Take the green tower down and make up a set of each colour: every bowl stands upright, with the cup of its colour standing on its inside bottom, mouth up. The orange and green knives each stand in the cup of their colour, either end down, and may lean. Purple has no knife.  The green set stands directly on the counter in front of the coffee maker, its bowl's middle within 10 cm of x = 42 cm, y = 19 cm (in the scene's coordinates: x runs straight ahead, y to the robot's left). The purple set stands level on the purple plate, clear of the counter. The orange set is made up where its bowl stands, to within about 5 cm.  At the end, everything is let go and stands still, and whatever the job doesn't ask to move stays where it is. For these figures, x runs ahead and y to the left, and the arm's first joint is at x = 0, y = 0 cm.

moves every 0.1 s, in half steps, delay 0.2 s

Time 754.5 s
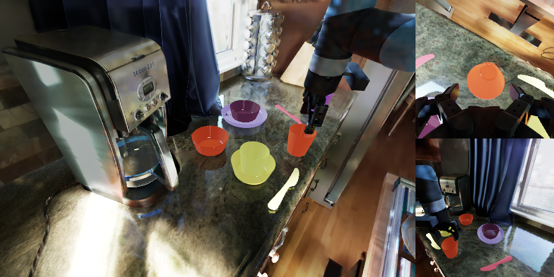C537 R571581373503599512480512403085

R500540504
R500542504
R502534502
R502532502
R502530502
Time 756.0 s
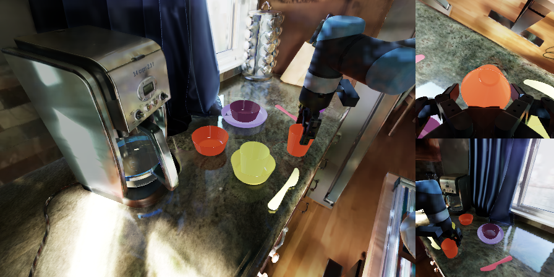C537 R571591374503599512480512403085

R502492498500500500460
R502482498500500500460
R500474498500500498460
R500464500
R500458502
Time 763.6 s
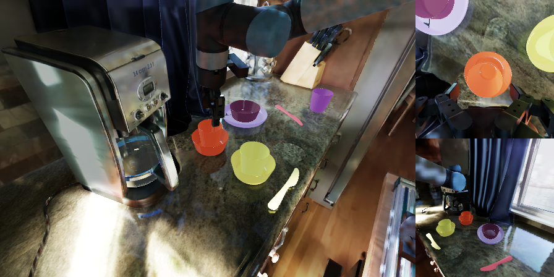C537 R502578379497599512531512406085

R500442498
R500442500
R500442500
R500442500
R500442500
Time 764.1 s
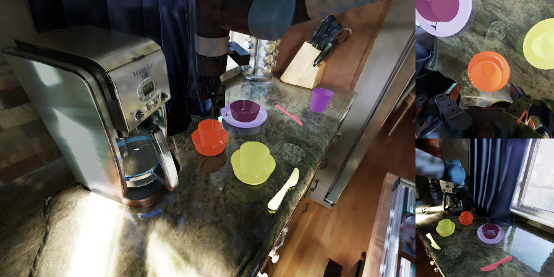C537 R502571379497599512531512406085

R500442498
R500442498
R500442498500500500460
R500442498500500500460
R500452498500500500460
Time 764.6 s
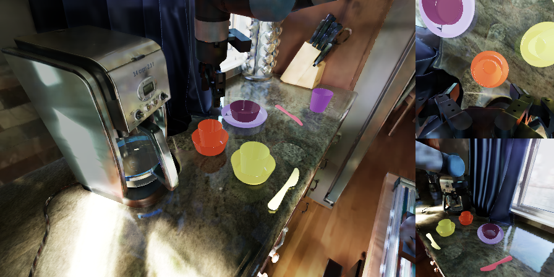C537 R502564379497599512531512406085

R500464498
R500476498500500500460
R500484498500500500468
R500488498500500500482
R500490498500500502484
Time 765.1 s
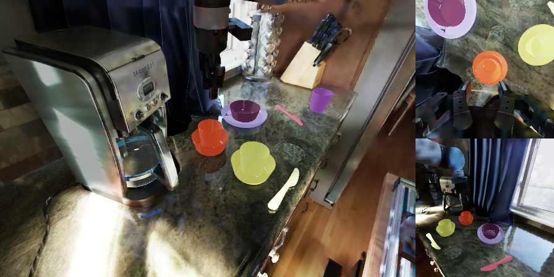C537 R502558379498599512531512406047

R500494498502500502489
R500496500
hold
hold
R502506500
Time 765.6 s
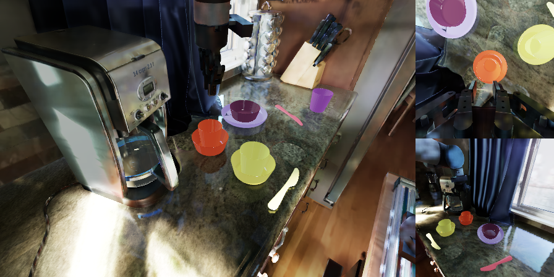C537 R502556379497599512531512406029

R502506500
R502506500
hold
hold
hold
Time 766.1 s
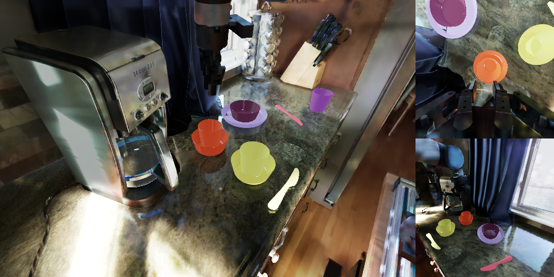C537 R502556379497599513531513406029

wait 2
R505512480500498494500
R524546427501490478500
R558588354505478456500
R601626283514464434500
R592608309512468442500
R631618284522458429500
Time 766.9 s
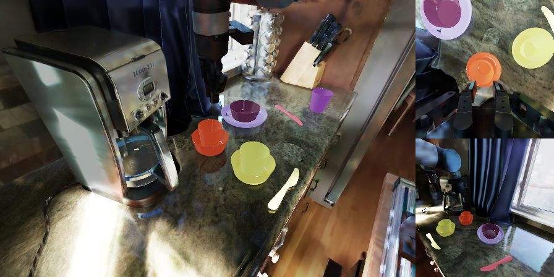C537 R505561372504599513535511407029

R603584343518466447500
R635586330526456439500
R655580335534448435500
R663572345538444437500
R642556378534450447500
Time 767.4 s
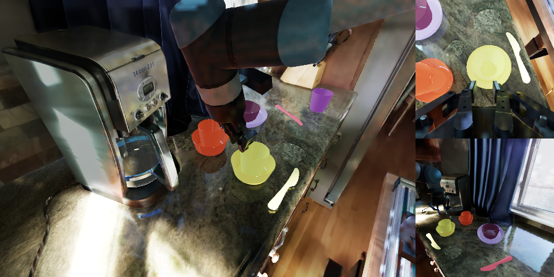C537 R521577343532591526555504417029

R602534419525464463500
R563518454515478478500
R533508477508488488500
R518504489504494494500
R508502494
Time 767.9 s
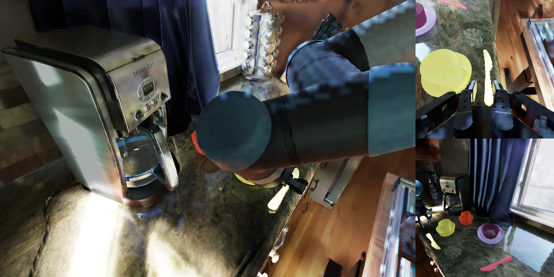C537 R539585326544576547572500431029

R504500496
hold
hold
hold
hold
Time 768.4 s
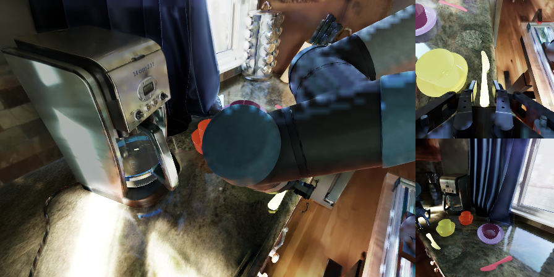C537 R541586325545574550574499433029

hold
R500512502
R500524502
R500534502
R500544500
R500548500
R500550500
R500552502
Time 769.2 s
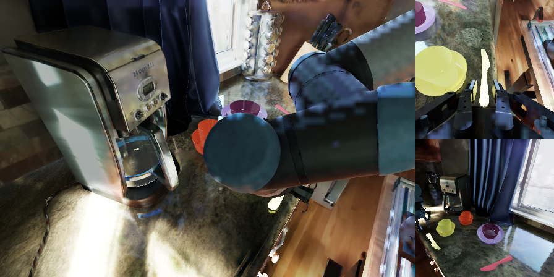C537 R541588324545574550574500433029

R500552502
R500554502
R500554500
R500550500
R500544500
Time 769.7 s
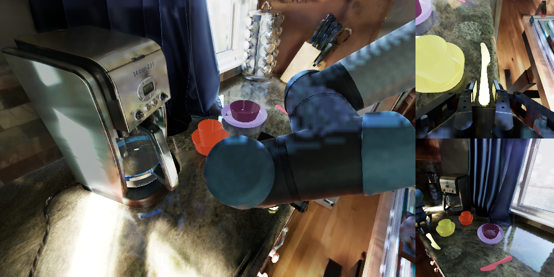C537 R541595324545574550574500433029

R500538502
R500530502
R500524502
R500518500
R500514500
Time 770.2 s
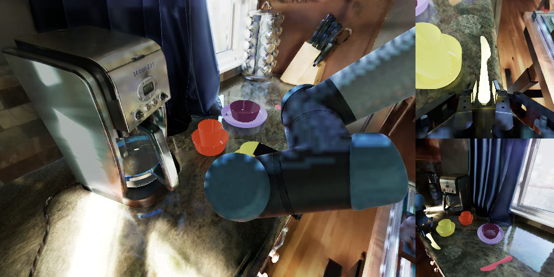C537 R541601324545574550574500433029

R500512500
R500508500
R500508500
R500506502
R502506502
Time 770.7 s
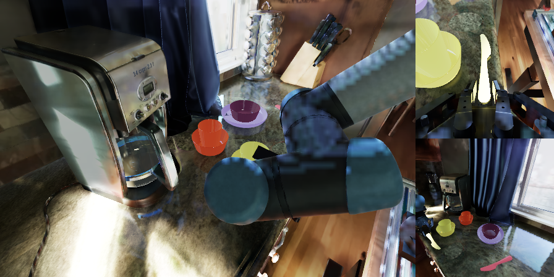C537 R541603324545574550574500433029

R502506500500500500471
R502504500500500500471
R500502500500500500471
hold
R500500502500500500480
R500500500500500500480
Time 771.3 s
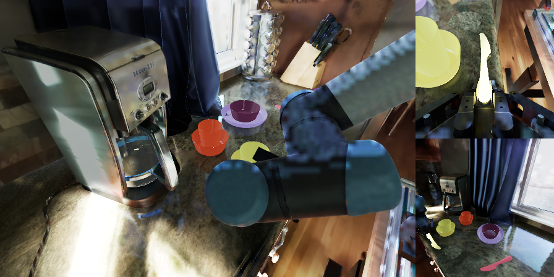C537 R541603324545574550574500433020

R500494500500500500480
R500490500
R500480500
R500470500
R498462500
R498456502
R496454502
R496452502
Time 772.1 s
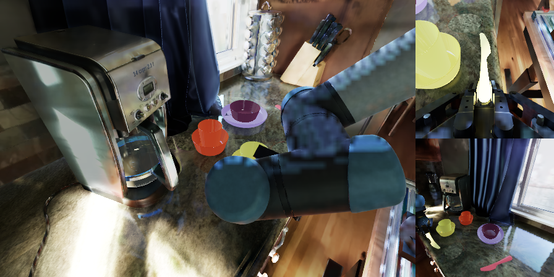C537 R542601324545574550574499433020

R496452502
R498452500
R498452500
R498450500
R498460500
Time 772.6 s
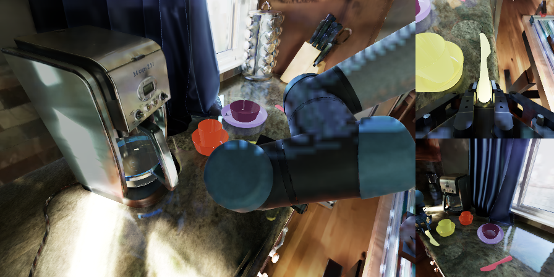C537 R542596324545574550574499433020

R496470502
R496480502
R496486502
R498488500
R498490500
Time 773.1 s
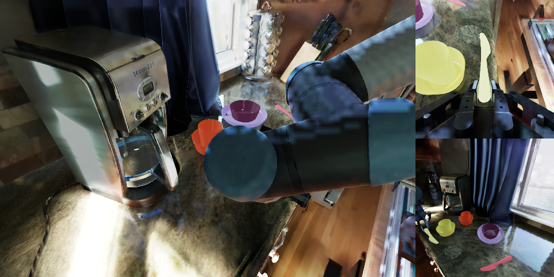C537 R542591324545574549574499433020

R498492500
R498494500
hold
hold
hold
